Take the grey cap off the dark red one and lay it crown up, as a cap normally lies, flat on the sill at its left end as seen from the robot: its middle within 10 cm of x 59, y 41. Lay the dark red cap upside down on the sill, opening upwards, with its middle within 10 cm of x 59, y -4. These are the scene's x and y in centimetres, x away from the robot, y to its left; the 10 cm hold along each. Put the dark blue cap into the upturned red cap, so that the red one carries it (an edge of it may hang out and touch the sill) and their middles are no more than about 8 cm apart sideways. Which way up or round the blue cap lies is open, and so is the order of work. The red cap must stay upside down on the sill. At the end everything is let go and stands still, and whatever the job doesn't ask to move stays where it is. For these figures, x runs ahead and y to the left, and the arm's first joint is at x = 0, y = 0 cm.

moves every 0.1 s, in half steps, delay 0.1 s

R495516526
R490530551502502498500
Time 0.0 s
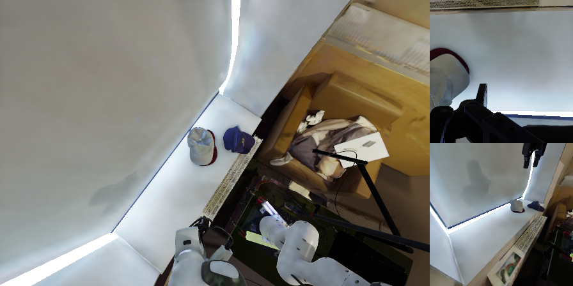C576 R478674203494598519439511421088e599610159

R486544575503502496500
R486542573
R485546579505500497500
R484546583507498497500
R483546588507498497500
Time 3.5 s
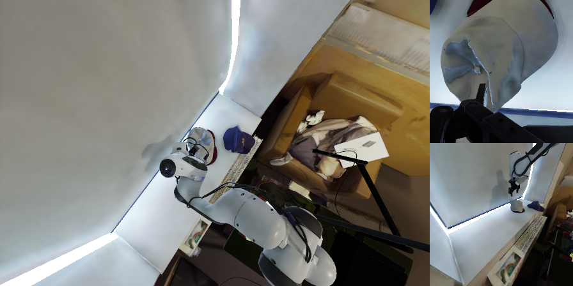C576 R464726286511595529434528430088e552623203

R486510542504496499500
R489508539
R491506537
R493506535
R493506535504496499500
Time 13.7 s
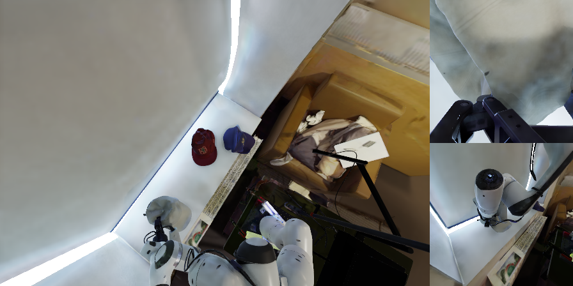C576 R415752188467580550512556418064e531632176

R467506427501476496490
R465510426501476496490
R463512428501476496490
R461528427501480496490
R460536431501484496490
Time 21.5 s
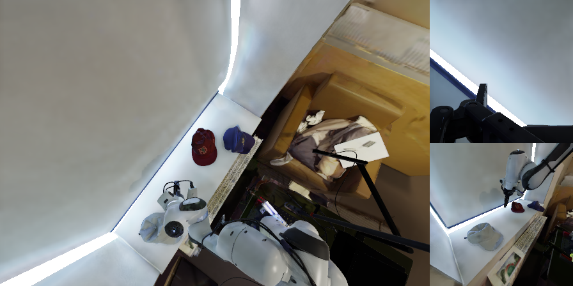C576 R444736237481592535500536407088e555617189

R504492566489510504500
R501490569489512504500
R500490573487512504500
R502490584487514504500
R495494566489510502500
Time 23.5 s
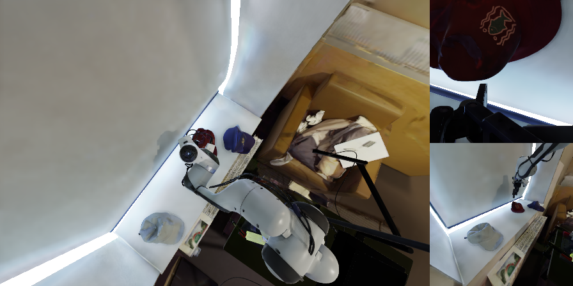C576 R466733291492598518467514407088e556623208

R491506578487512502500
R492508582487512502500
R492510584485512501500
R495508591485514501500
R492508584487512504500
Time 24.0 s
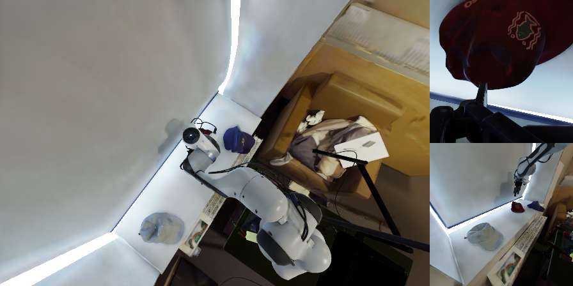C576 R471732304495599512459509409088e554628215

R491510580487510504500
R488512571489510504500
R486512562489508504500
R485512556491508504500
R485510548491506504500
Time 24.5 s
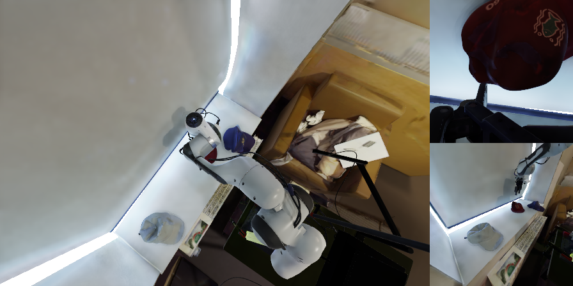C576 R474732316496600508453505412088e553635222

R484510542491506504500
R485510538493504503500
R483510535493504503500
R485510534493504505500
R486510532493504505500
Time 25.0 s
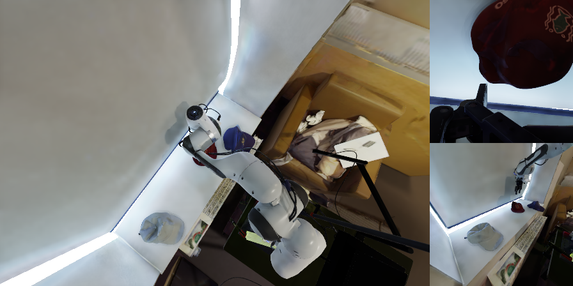C576 R475732321497600506450503413088e552639225

R487512528493502505500
R485512524495502505500
R482512517495500505500
R481512513495500503500
R482510511
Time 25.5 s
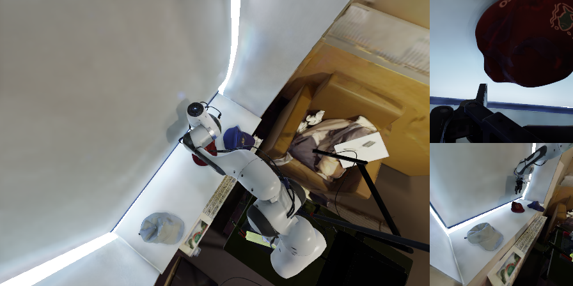C576 R476732323497600505449502414088e551641227

R482510511
R481508513
R486502512
R488496510
R493492505
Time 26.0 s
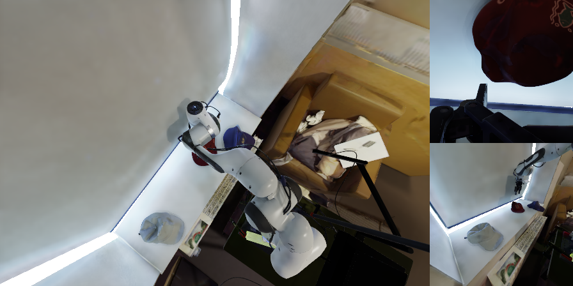C576 R474734325496600502449500414088e550644229

R496492499
R499494496
R501498496
R503500496
R505500497
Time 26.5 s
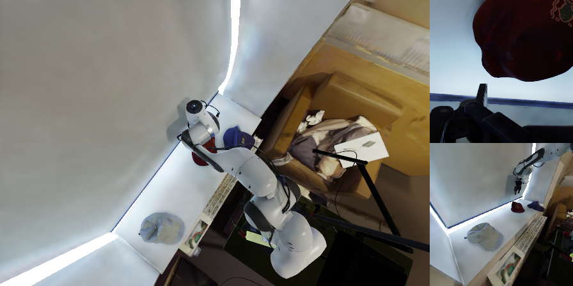C576 R473734325495600503449500414088e550645229

R505500497
R505500497
R505500497
R505500497
R505500497
R505500497
R505500497
R505498497
R502498498
R502496498
R502496498
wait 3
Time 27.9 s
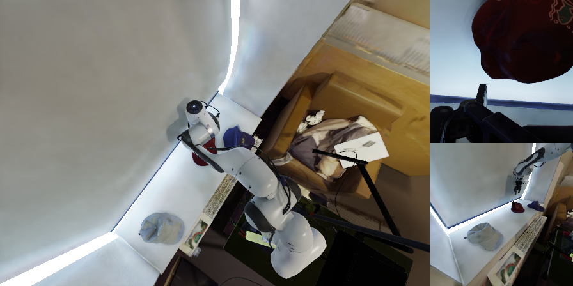C576 R473733325496600502449500414088e550645229

hold
R499502504
R499502504
R487526516502506511500
R476550530501510518500
R464574540501514527500
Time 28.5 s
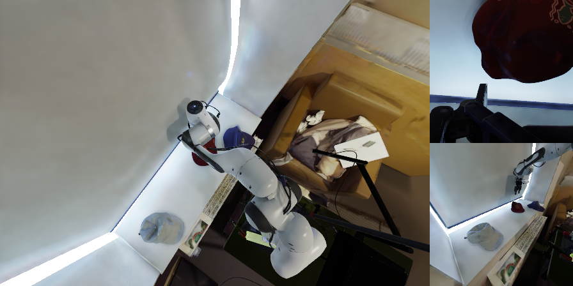C576 R473734325494600503449499414088e550645229

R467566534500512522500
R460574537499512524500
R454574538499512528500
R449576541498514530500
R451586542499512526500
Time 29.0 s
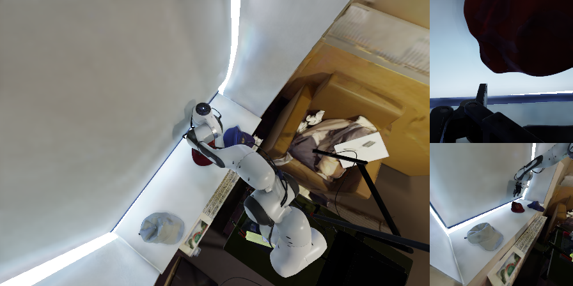C576 R469746330481598504442492419088e551650234

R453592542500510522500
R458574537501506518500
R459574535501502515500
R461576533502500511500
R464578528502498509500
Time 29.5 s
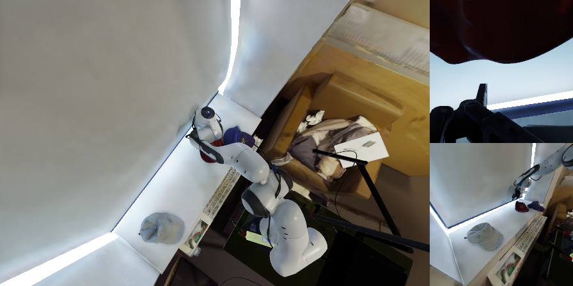C576 R465760334473596504438486422088e550659238

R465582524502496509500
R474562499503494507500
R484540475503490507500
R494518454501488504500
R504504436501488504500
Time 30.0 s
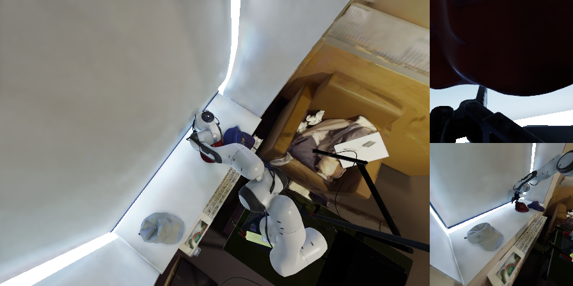C576 R463772333471596504440485421088e549665240

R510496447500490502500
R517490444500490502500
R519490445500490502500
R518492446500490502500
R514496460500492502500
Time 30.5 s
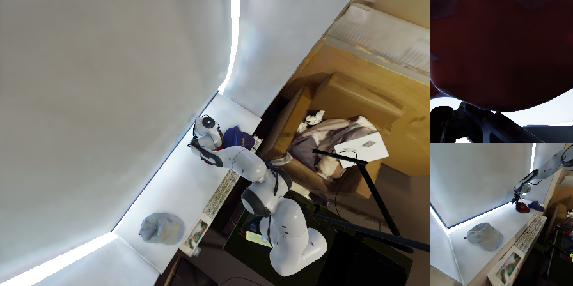C576 R464772324470595503444485418088e550659238

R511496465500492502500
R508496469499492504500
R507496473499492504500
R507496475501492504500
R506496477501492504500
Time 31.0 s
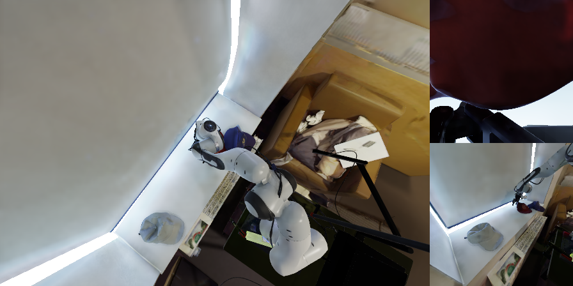C576 R466772318470595501448485416088e552654237

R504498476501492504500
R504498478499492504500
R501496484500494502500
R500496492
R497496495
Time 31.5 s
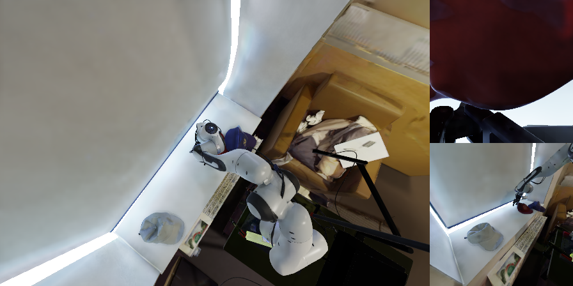C576 R467772314470595500450485414088e554651236

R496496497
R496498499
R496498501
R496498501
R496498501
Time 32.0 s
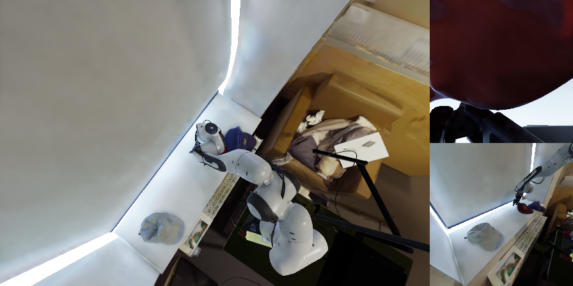C576 R467772314470595500451485414088e554651236

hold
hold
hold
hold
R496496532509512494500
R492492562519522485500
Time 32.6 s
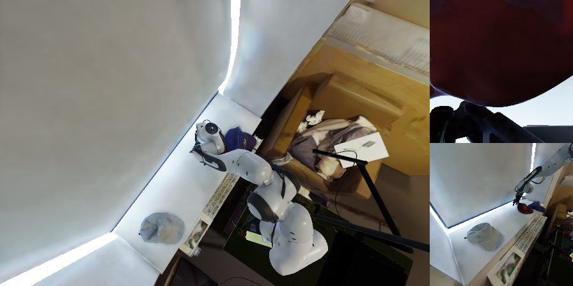C576 R467772314469595500452485414088e553651235

R493494558518520483500
R495494568516528481495
R501498580514536480495
R521506594508546481488
R534514598501550482492
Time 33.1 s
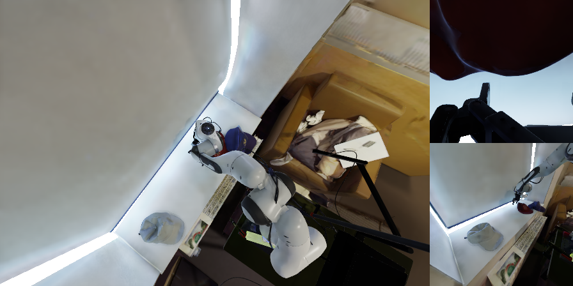C576 R468769324476596512437494422082e548652233

R540520597495552483486
R542522598495554485493
R540522591492556486486
R537524584492556486492
R536526566490556490489
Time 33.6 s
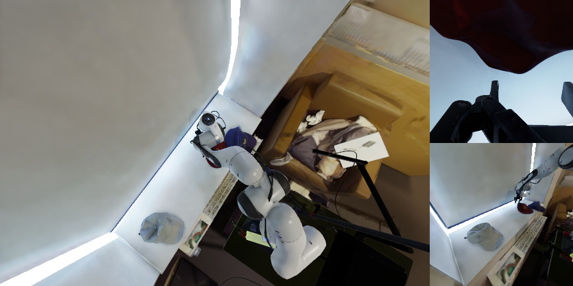C576 R479769339487598514415496447062e546659236

R537526552487554491500
R539528528484554497494
R545528511482554499500
R551526498480554500500
R557524489480554500500
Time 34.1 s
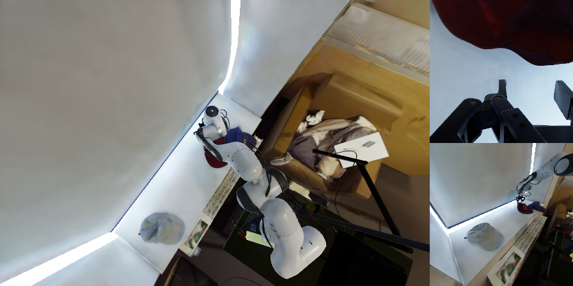C576 R489773345491599509403493478052e547666239

R547520476482548501500
R542520463482540499500
R521512441486524497500
R504502423491512496500
R496494436495506495500
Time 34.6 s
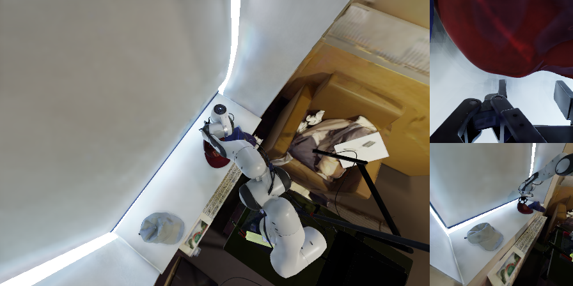C576 R497777342490599502401490502052e550665240

R490490435
R490492437499502496500
R493494440
R497496453
R496496458
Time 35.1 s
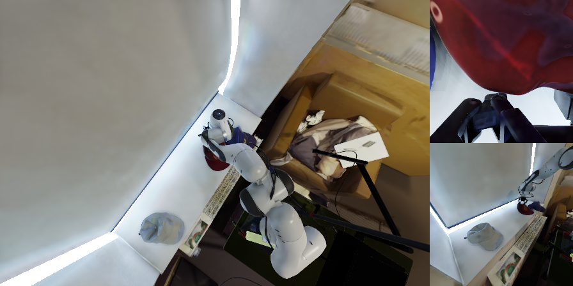C576 R496777333490600500400490502052e549658237

R495496464498502498500
R494496466
R492496468
R492496468500500498500
R491496470
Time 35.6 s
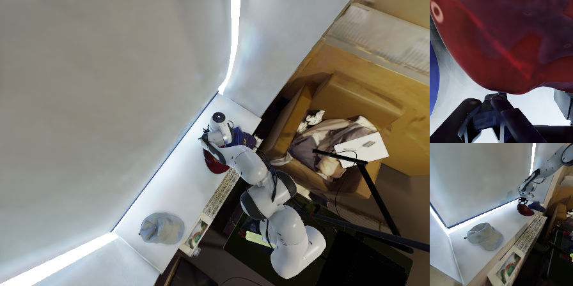C576 R496776329490600499400490501052e549654235

R491496472
R492496478
R495496485
R494498489
R496498491
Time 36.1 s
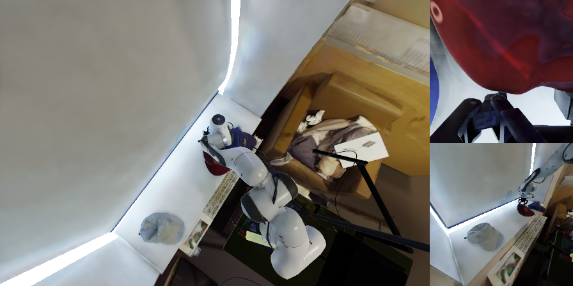C576 R495776326490600499400490501052e549652234

R493498493
R493498493
R493498495
R497498495
hold
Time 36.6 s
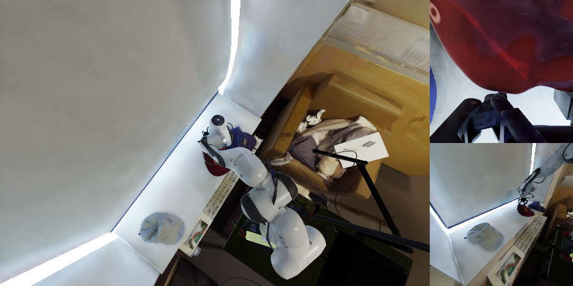C576 R494776325490600499400490501052e549651233

R504500501
R506500503
R505500505
R506500503
R504500503
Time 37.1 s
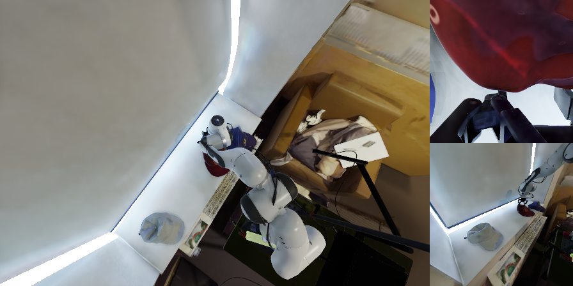C576 R494776324490600499400490502052e549651233

hold
hold
hold
hold
hold
hold
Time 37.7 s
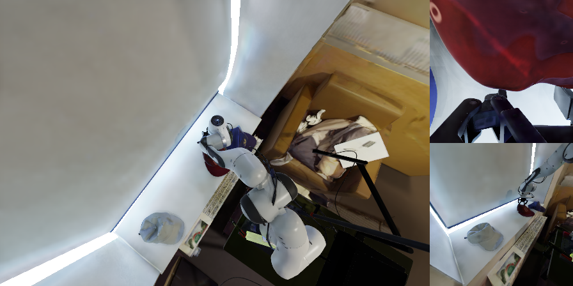C576 R494776325491600500400491501052e548651232

R497500483500498500500
R494500466500496500500
R493500450500492500500
R491498439500492500500
R493496450500492500500
R495496452500492500500
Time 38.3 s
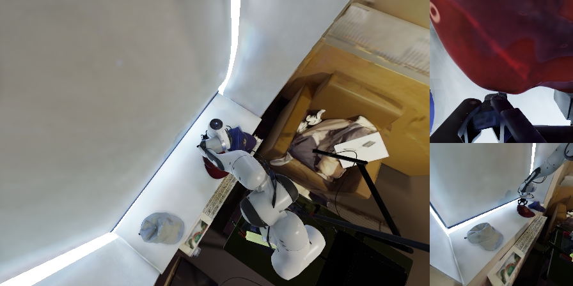C576 R493777319492600500400492499052e548648230

R498496457500494502500
R498496459500494502500
R498496467500494502500
R497496471498494502500
R495496475498494502500
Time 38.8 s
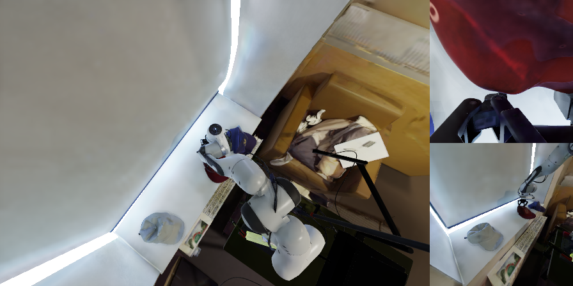C576 R493776312493600500400493496052e547645227

R495496475499494504500
R495498475499494504500
R493498474500494502500
R494498477500494502500
R493496484500494502500
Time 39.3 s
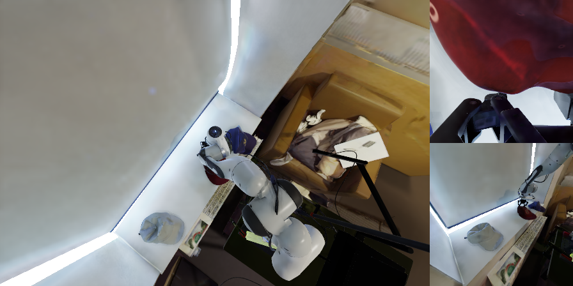C576 R493776309493600500400493495052e548643226

R494496489
R495496495
R496498497
R496498497
R496498497
R496498497
hold
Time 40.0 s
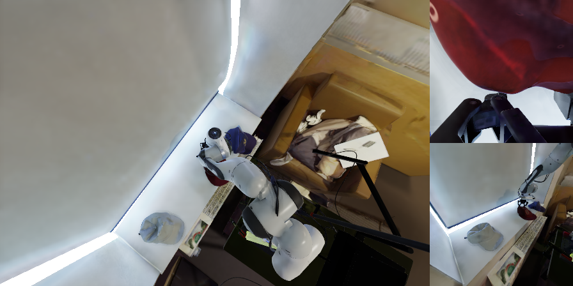C576 R492776307493600500400493494052e548642225

hold
hold
hold
hold
hold
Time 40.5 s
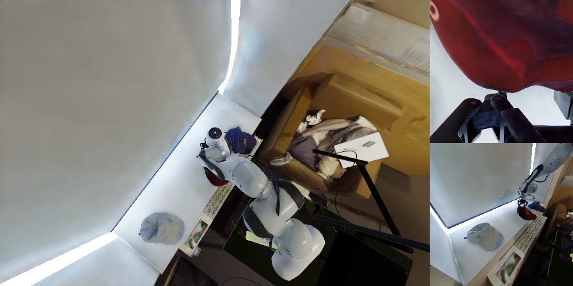C576 R492776307492600499401492492052e548641225

hold
R497454506
R498408510
R503376505499500504500
R515362495495498503500
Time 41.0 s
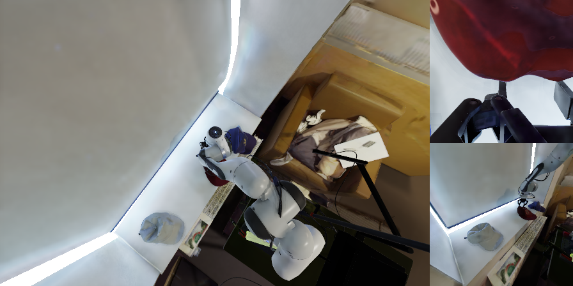C576 R491770308490600501401490492052e550639224

R537392466494496511500
R555430437491492517500
R557466423490492520500
R559488414489492524500
R557496413493494527500
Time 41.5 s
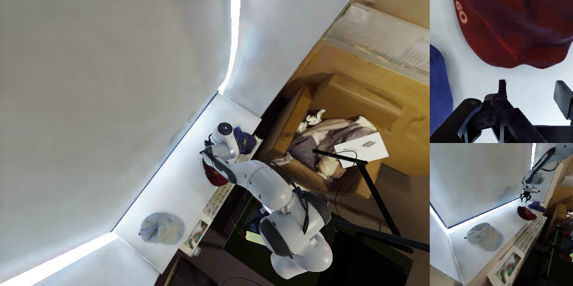C576 R497753303482598497402482488052e560627217

R558498411494494529500
R543496435496496522500
R543492437498496522506
R541490435497494524506
R544492427496494530500
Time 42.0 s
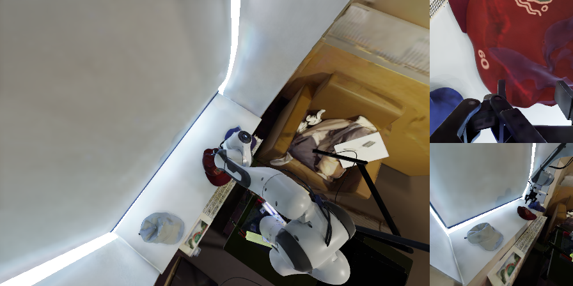C576 R507754289468594492407467484056e569620210

R537492446498496522500
R539490446497496524500
R538488440497496526500
R540486428494494531500
R529484446496496524500
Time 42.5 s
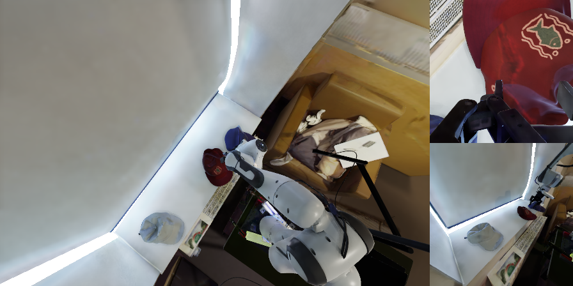C576 R516755278456589489413454481058e575616205

R529488446495494528506
R525492444492492533506
R520496447491492535500
R523512452490492541500
R523526455489492545500
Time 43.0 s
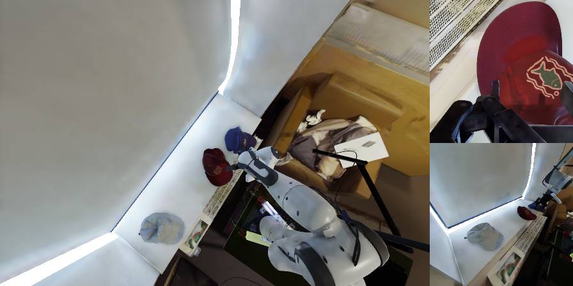C576 R525757265444581482422441478065e579614202

R513522474491494537500
R504540489489494537500
R494548499489494537500
R489552506489494537500
R486540522490498529500
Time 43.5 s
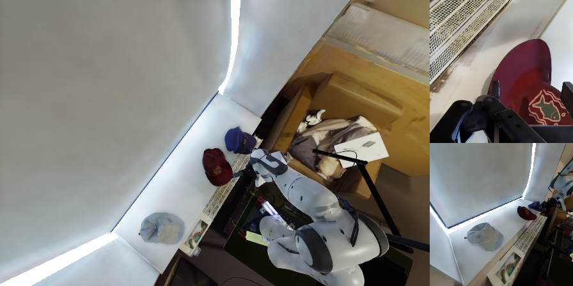C576 R530764254431567473437426477065e582617210

R486538530491500527500
R485532534493502525500
R485528534494502523500
R488526532494502521500
R488524532494502519500
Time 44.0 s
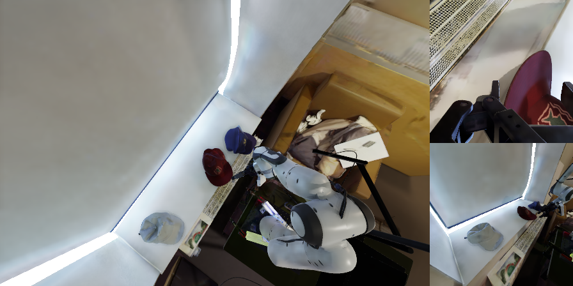C576 R530770252425557467447418479065e584624221

R490522533497502518500
R490520531497502518500
R492520531495502517500
R492518531495502515500
R494514531496502511500
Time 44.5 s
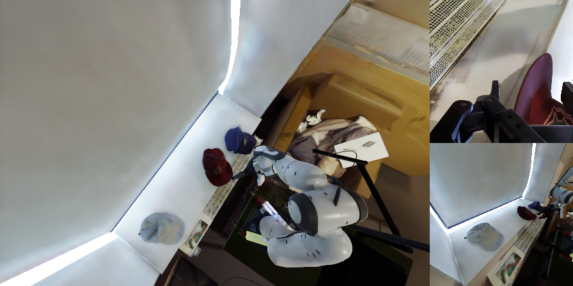C576 R530774252421551465453414480065e585629227

R494508531499502508500
R494504529499502508500
R494500529499502506500
R496500530499504506500
R497504526
